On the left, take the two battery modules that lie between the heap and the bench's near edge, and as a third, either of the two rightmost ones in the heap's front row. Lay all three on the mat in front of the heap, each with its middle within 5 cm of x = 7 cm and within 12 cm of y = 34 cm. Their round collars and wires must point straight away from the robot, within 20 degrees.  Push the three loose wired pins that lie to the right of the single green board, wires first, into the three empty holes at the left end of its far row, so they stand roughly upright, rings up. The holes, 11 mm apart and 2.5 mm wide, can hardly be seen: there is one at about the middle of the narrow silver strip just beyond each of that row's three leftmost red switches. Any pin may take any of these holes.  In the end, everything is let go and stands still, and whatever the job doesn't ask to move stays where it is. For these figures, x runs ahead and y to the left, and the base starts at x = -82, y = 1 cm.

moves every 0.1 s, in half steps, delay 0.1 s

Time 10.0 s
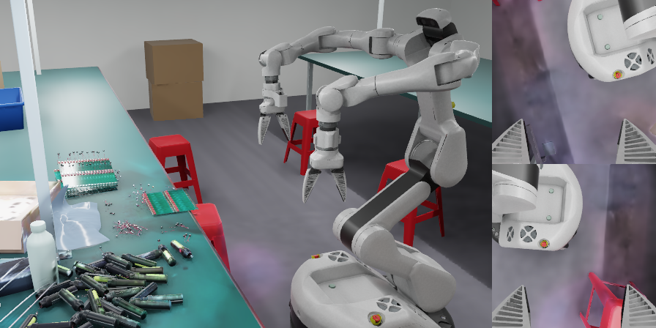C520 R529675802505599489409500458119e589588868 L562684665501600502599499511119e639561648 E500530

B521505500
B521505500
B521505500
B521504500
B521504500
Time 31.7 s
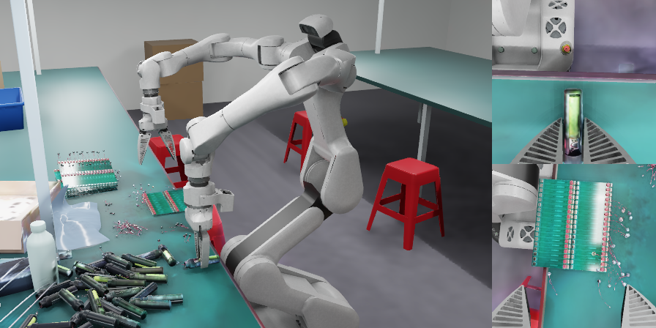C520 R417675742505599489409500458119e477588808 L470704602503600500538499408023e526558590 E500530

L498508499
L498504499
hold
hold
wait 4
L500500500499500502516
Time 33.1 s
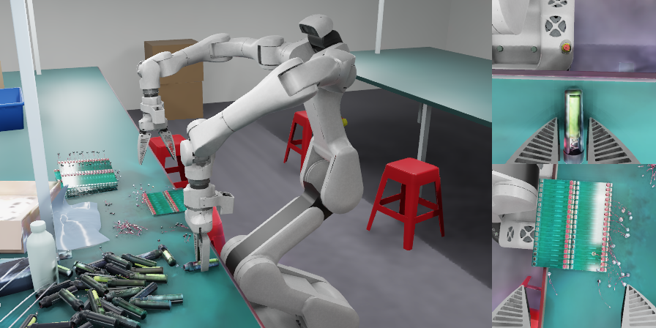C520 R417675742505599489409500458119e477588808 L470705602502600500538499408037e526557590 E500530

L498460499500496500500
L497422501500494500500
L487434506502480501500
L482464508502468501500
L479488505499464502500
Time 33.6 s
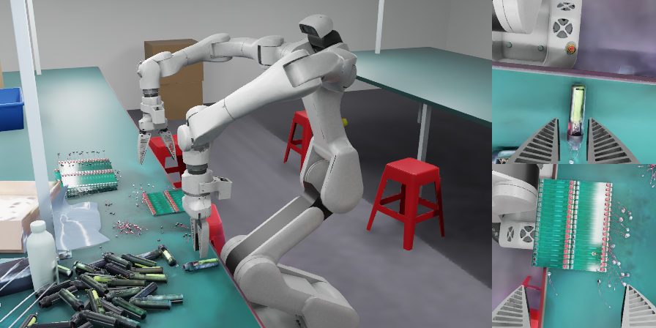C520 R417675742505599489409500458119e477588808 L468694602502600501548500412037e528553590 E500530

L478494507498464499500
L482498508500462500500
L479502509500462500500e498510499
L481502510500462500500
L486506510500462500500
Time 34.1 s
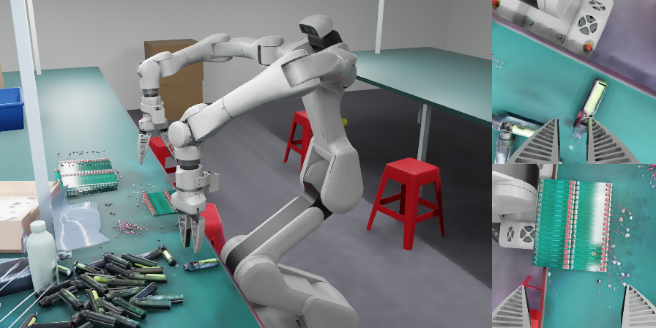C520 R417675742505599489409500458119e477588808 L461692604501600501577500436037e528553591 E500530

L483504511500462500500
L481502512500464500500
L481502512501464498500
L481502512501464498500
L480504508500462500500
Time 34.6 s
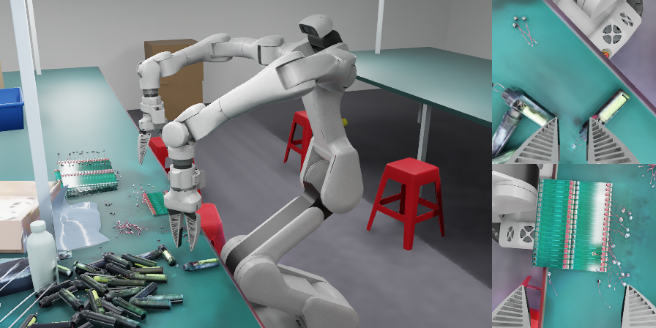C520 R417675742505599489409500458119e477588808 L455692607501600502594500466037e525554592 E500530

L482504508500462500500
L483502511500464500500
L483502511498464499500
L491504507498478499500e484496515
L491504507500482500500
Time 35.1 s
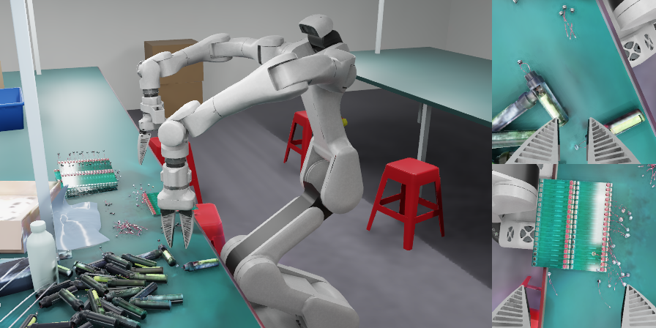C520 R417675742505599489409500458119e477588808 L451693608500600502600500495037e521555594 E500530

L485498505500476500500
L483498504500476500500
L489504507500478500500
L489504507500478500500
L490502505500480500500
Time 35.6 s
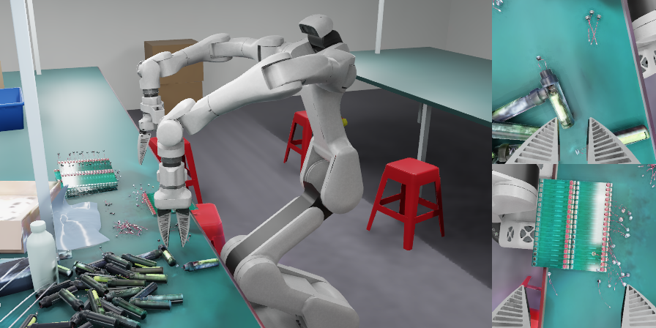C520 R417675742505599489409500458119e477588808 L448692609500600502599500515037e518555597 E500530

L492502504500484500500
L492502504500484500500
L492502505500484500500
L492504505500484500500
L493504506501484498500
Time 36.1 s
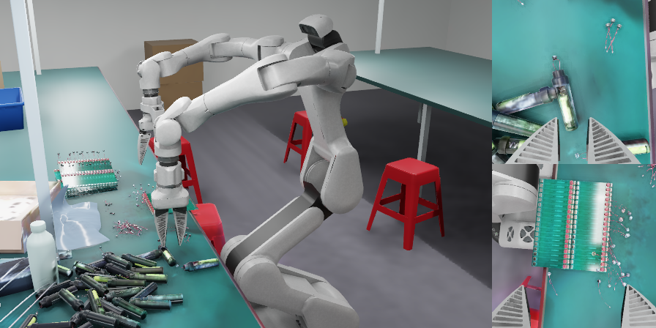C520 R417675742505599489409500458119e477588808 L445692610499600502596501528037e516556598 E500530

L494502504501486498500
L494502504500486500500
L492502505500484500500
L492502505500482500500
L492504504500484500500
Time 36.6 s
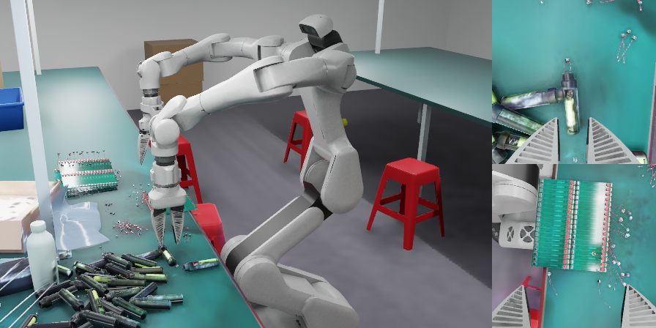C520 R417675742505599489409500458119e477588808 L443692611499600502590500543037e514557600 E500530

L497504503500486500500
L499502504500492500500
hold
hold
hold
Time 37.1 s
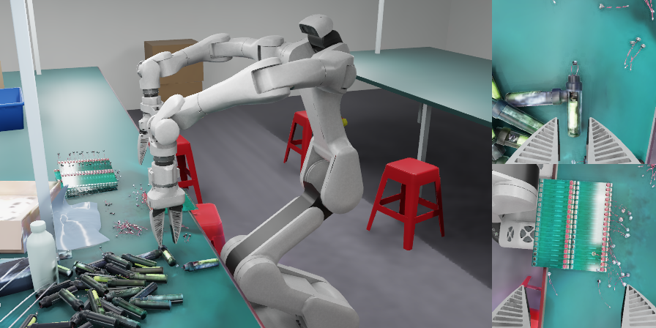C520 R417675742505599489409500458119e477588808 L442692611498600502588501548037e513558601 E500530

L501512503
L499520502
L501524503501500498500
L501522503
L500520504
L499518504
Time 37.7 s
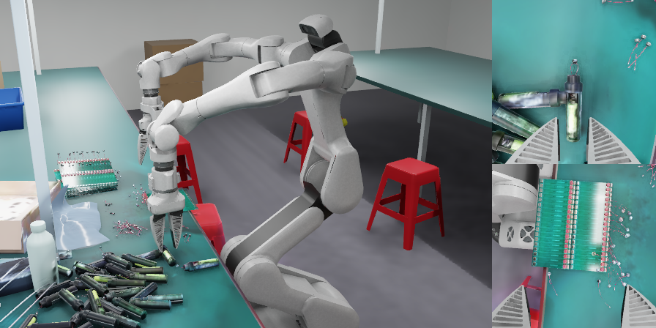C520 R417675742505599489409500458119e477588808 L443697611499600502587500549037e512561602 E500530

L499516504
L499514504
L499508504
L499508504
L497510503
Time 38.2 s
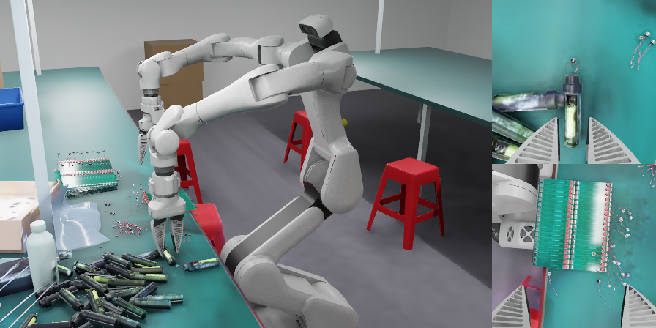C520 R417675742505599489409500458119e477588808 L443700611499600502587500549037e511563602 E500530

L497510501
L497510501501502498500
L497510501
L499512502
L500512500
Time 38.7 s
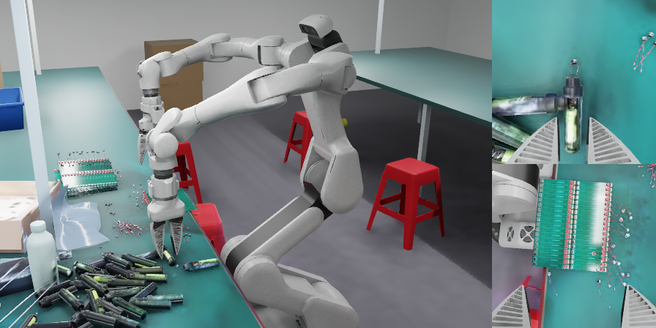C520 R417675742505599489409500458119e477588808 L443703612500600503587498549037e510565603 E500530

L498512499
L499512497
L499510497
L498510499
L496506499499502502479
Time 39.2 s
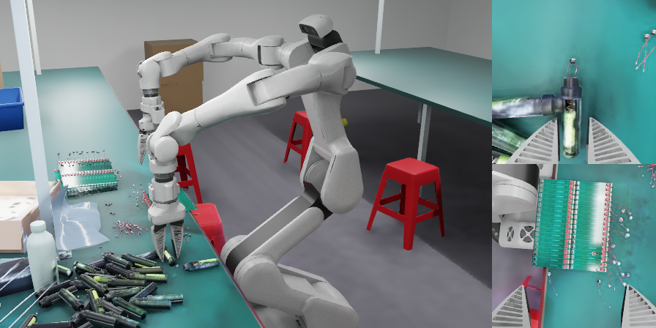C520 R417675742505599489409500458119e477588808 L443705612500600503587498549037e510566603 E500530

L498502499499502502479
L498500499500500500492
hold
hold
hold
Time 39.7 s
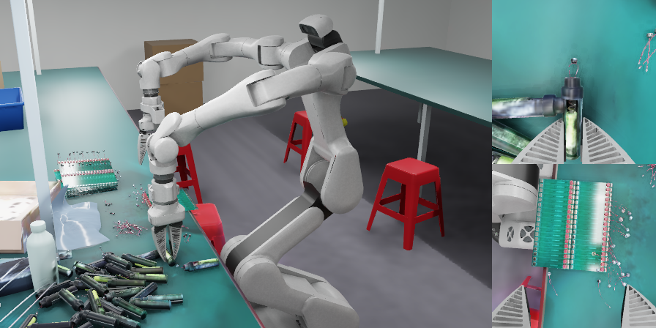C520 R417675742505599489409500458119e477588808 L443705611500600502587499549020e510566603 E500530

L500500500500502500506
hold
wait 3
L507480503
L515458506499500502500
L515442499499490502500
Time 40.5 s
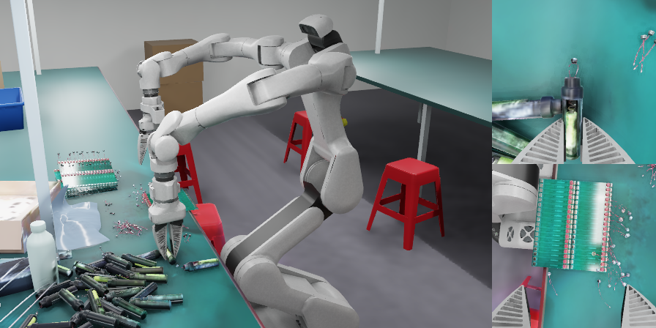C520 R417675742505599489409500458119e477588808 L444702612500600502588499547020e511564602 E500530

L512436496500478500500
L512456496499468502500
L518482496499464502500
L528500493499462497500
L530506494500460496500
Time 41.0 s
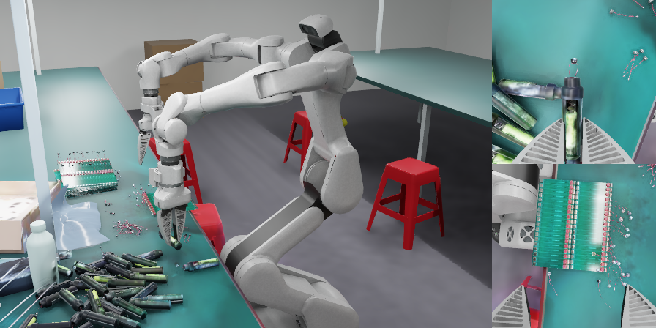C520 R417675742505599489409500458119e477588808 L447693612497600502575501566020e516560598 E500530

L532506495501460498500
L534508494501460498500
L541510494500460496500e509514488
L541514494500460494500e503496499
L523498489499460497500
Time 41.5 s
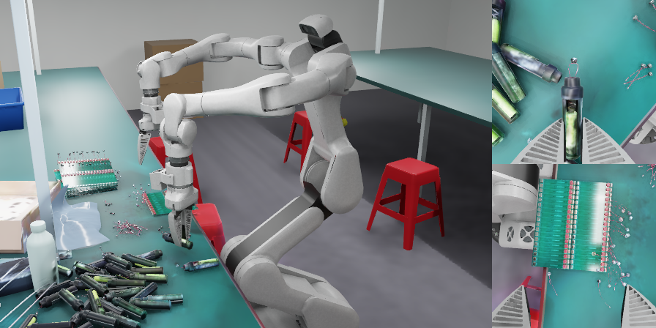C520 R417675742505599489409500458119e477588808 L455694612498600502544499590020e519566594 E500530

L518494487498462499500
L525502490498462499500
L524502492500460500500e513476494
L518498492500460500500e512466496
L500484494499462504500
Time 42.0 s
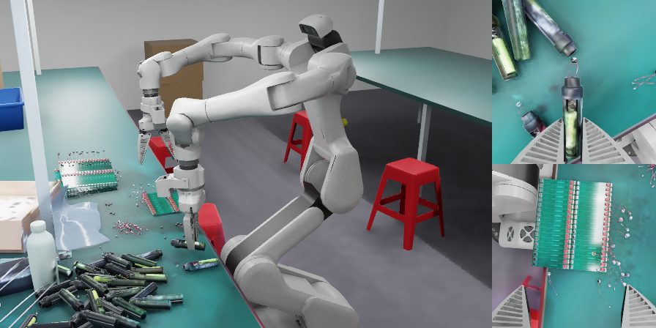C520 R417675742505599489409500458119e477588808 L462695611499600501510499599020e522564592 E500530

L508490496499462504500
L516494497499462502500
L516496497501462503500
L516500497501462503500e520476492
L513510499500474500500e504476501
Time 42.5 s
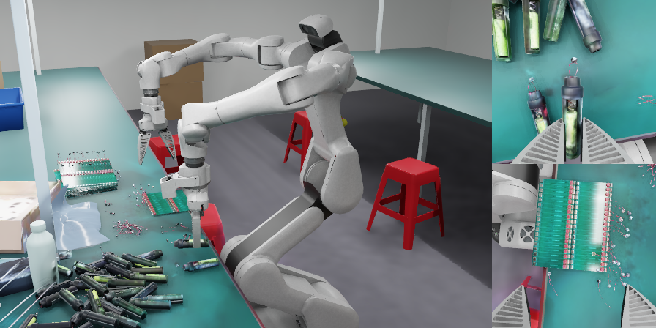C520 R417675742505599489409500458119e477588808 L468696610499600500476500597020e527561589 E500530

L489502500499488502500
L496510505502494501500
L503516503502494501500
L506516500e490490509
L504516500500496500500e487486512
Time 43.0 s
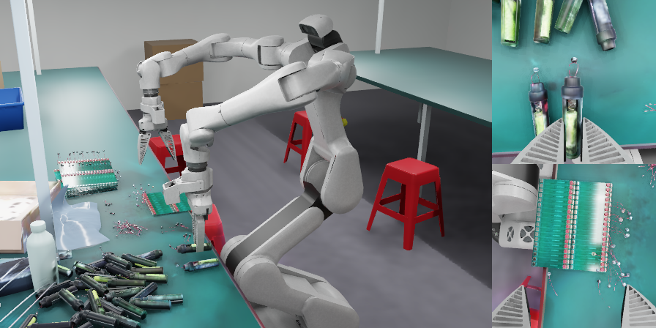C520 R417675742505599489409500458119e477588808 L469699610499600501469499595020e527559589 E500530

L490502498497496501500
L497506503
L501506503
L504508501
L502510501
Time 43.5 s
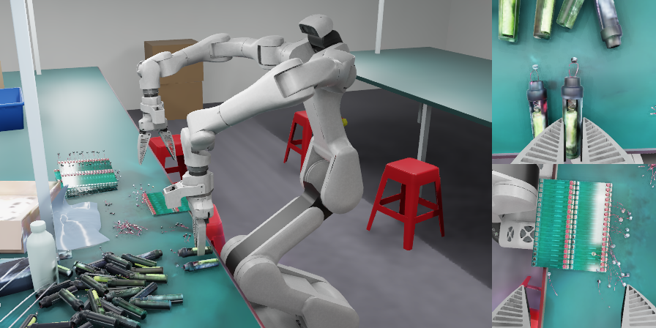C520 R417675742505599489409500458119e477588808 L468700610498600499468500595020e525558591 E500530

L501512498e490492509
L501512498e489490511
L493504497
L494506498
L499508497
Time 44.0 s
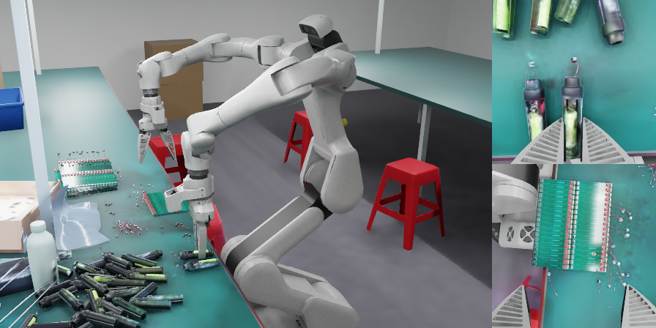C520 R417675742505599489409500458119e477588808 L468703611498600500467500595020e523558592 E500530

L501510498
L499512497
L501508498
L501504498
hold
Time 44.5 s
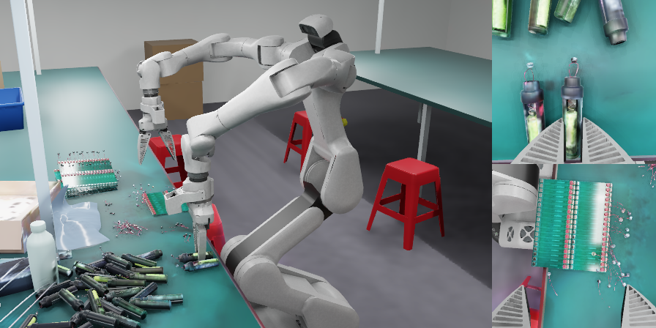C520 R417675742505599489409500458119e477588808 L468705610498600500467500595020e522559592 E500530

hold
hold
L501500498500498500514
L501500498500498500510
L500500500500500500505
hold
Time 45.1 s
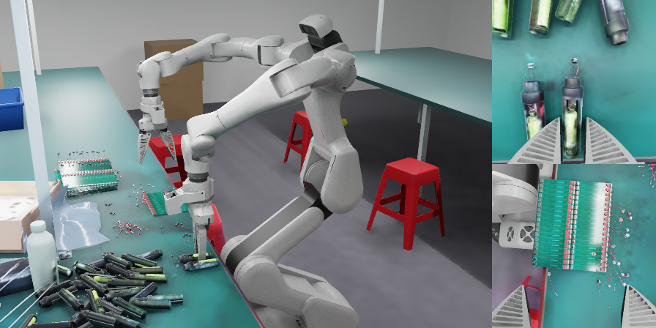C520 R417675742505599489409500458119e477588808 L468705610498600499467500594029e523558592 E500530

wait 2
L500462500
L498424499
L484438498501504503500
L472470494502508505500
L471488491500508504500
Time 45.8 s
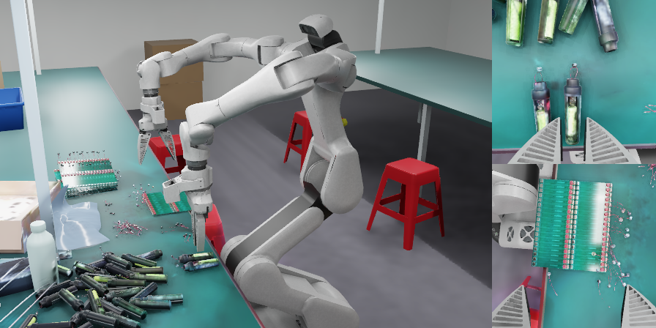C520 R417675742505599489409500458119e477588808 L465695609497600500469499595029e524554592 E500530

L471490491499508504500
L472492494499510504500
L472492494499510502500
L477494493499508502500
L477496493499508502500
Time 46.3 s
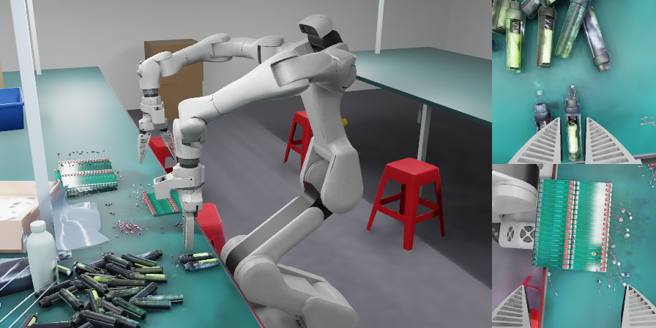C520 R417675742505599489409500458119e477588808 L458693607494600499475499597029e522554594 E500530

L474498495501508503500
L472500494500508504500
L475500493499508504500
L474500495499510502500
L472500494499510502500
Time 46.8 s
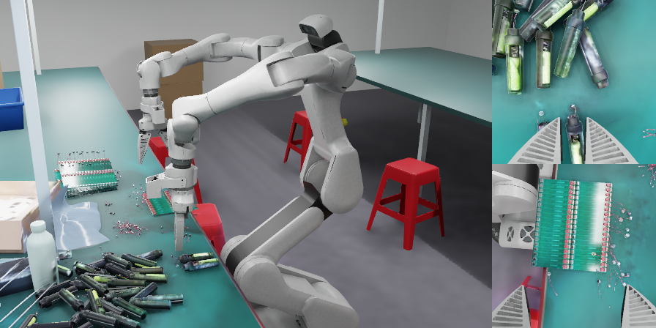C520 R417675742505599489409500458119e477588808 L450693605490600500482498598029e519554596 E500530

L475500493499508502500
L484500496499506502500
L484500498499506502500
L476500495501508503500
L472500494501510503500
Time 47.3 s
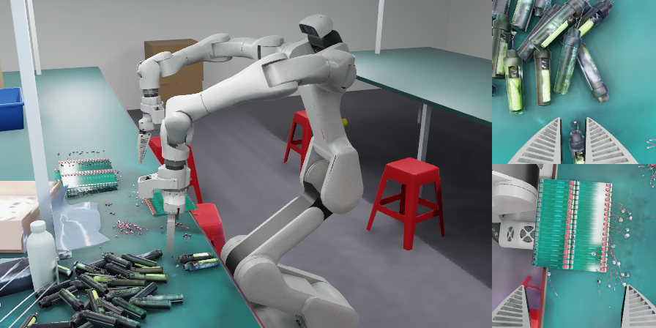C520 R417675742505599489409500458119e477588808 L444693603487599500488498599029e516556599 E500530

L475502493499508502500
L476500495499508502500
L476500495499508502500
L476500495499508502500
L482500497499506502500
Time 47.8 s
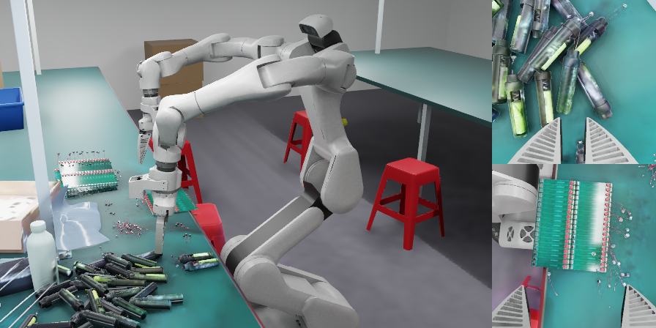C520 R417675742505599489409500458119e477588808 L438693601485599501495498600029e513557602 E500530

L484500498499506502500
L484500496499506502500
L484500496501506503500
L485500499
L487500500500504500500
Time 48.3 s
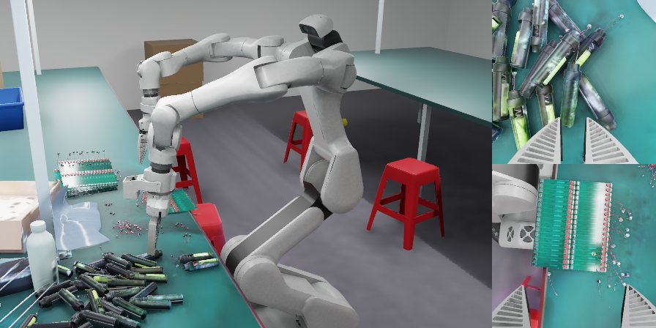C520 R417675742505599489409500458119e477588808 L433693600483598502500498600029e511558604 E500530

L488498498500506500500
L490498498
L492500499499502502500
L492502499
L488500498499504502500
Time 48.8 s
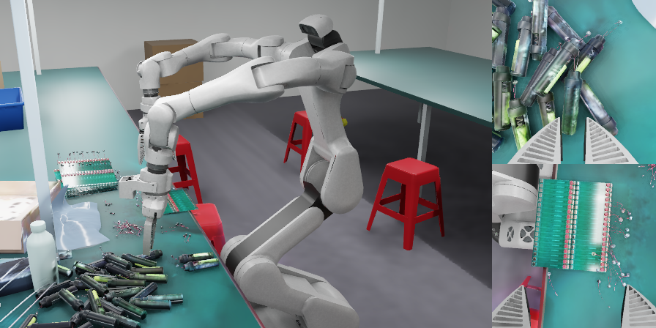C520 R417675742505599489409500458119e477588808 L430693599482598502502498600029e509559606 E500530

L487498500
L488498498499504502500
L489500496
L488500498
L490500498499504502500
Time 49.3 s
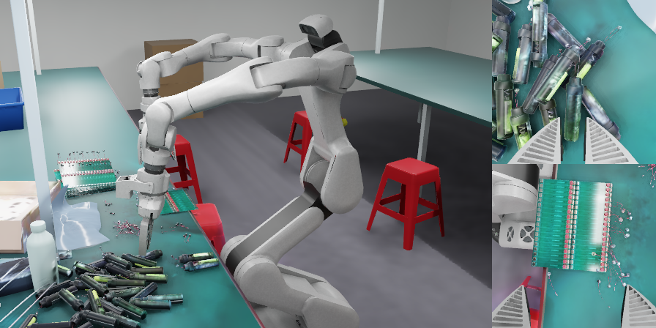C520 R417675742505599489409500458119e477588808 L427692598481598502505499600029e508559607 E500530

L493502497
L490502498e491500514
L490500498e491498514
L490494503
L494496504
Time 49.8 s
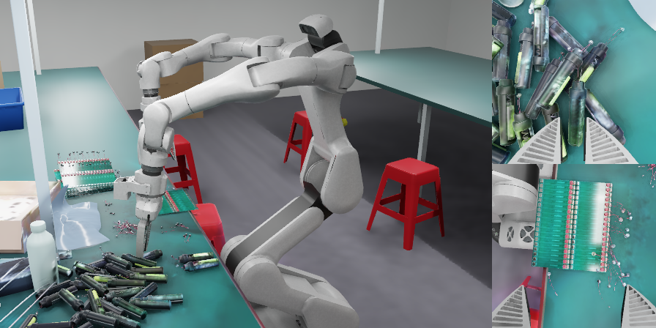C520 R417675742505599489409500458119e477588808 L426693597481598502507500600029e506560609 E500530

L497498503
L497498503
L497498503
L497498503
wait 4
L499508502500504500500
L501516503
L503520499498504499500
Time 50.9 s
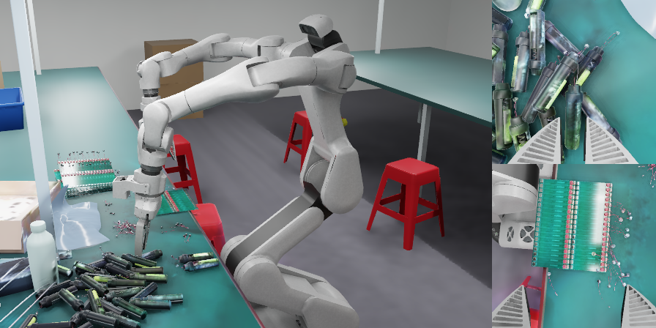C520 R417675742505599489409500458119e477588808 L425693599480598503508498600029e506560610 E500530

L505520498
L503518499500504500500
L503518497
L503516497498504499500
L504512495
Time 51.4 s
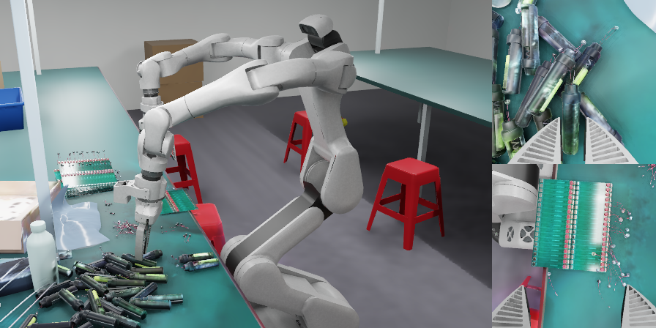C520 R417675742505599489409500458119e477588808 L425697599480598504511498599029e505562610 E500530

L503510497
L503512497
L503514497
L502514494
L503514493
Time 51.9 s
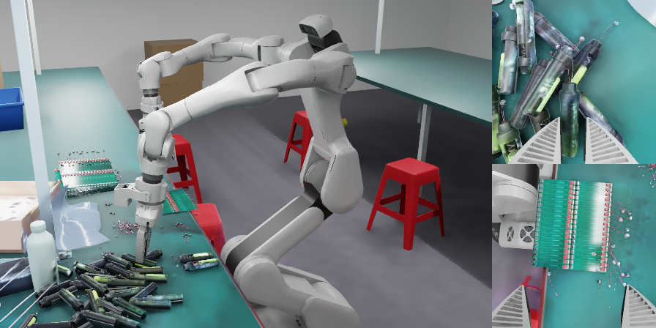C520 R417675742505599489409500458119e477588808 L425699600480598504511498599029e505564610 E500530

L502514494
L502512494
L502512494
L504514495
L503514497
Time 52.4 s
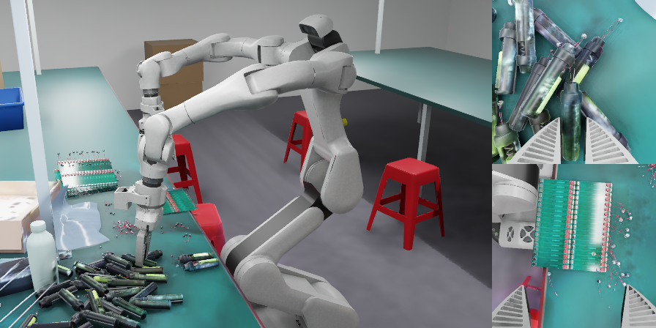C520 R417675742505599489409500458119e477588808 L425702599480598504511499599029e504565611 E500530

L503510497498500499486
L503508499498500499486
L503504499500500500493
L503504499500500500494
L503504499500500500494
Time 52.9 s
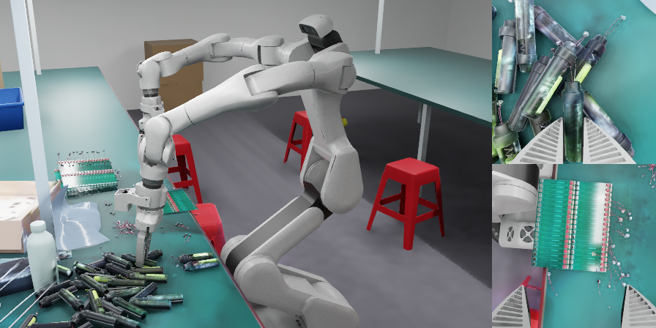C520 R417675742505599489409500458119e477588808 L425703599480598503511499599023e504566611 E500530

L503504499500502500504
L503504499
L503504499
L503504499
L503504499
L503504499
L503504499
L503504499
L513490499497500497500
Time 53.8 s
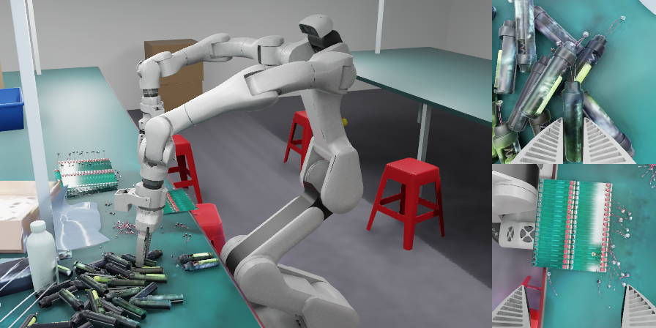C520 R417675742505599489409500458119e477588808 L425703599480598504511499599023e505564610 E500530

L522476498
L539456504500496496500
L548444507500494496500
L541462511499492497500
L531484514499490497500
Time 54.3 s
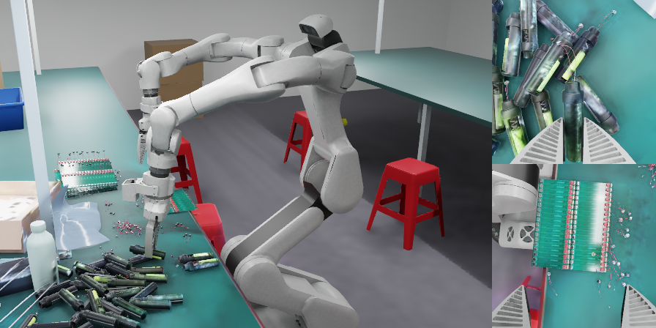C520 R417675742505599489409500458119e477588808 L433695600482598502508500600023e510558605 E500530

L527498514501490496500
L524498515501492496500
L526498516500492496500
L523498517500492496500
L524500515500490496500
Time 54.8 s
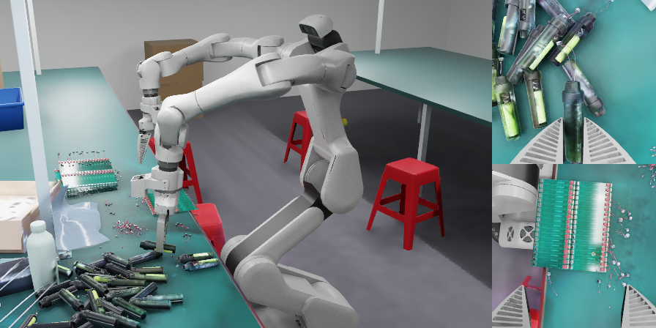C520 R417675742505599489409500458119e477588808 L440693605486599501498499600023e513556602 E500530

L524500515500490496500
L524500515501492496500
L524500515501492496500e512504485
L525500514500490496500e512504485
L528504517500490496500
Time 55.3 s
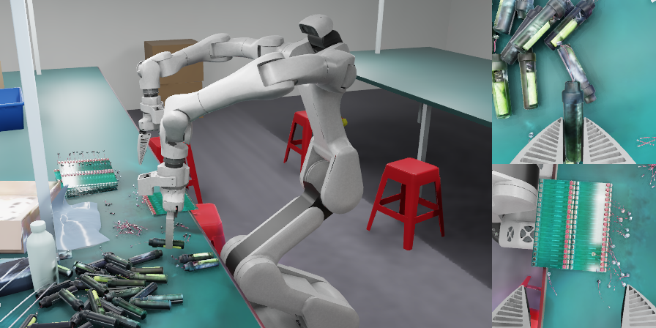C520 R417675742505599489409500458119e477588808 L446693609490599500489499599023e515555600 E500530

L526504516500490496500
L524500515500490496500
L522500515501492498500
L524500515501492498500
L526500516500490496500
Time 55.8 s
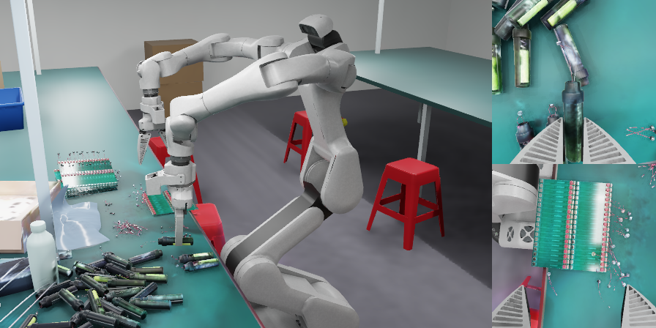C520 R417675742505599489409500458119e477588808 L453694614493600500480499598023e517555598 E500530

L524500515500490496500
L524500515500490496500
L524500515500490496500
L522500515499492497500
L514500507
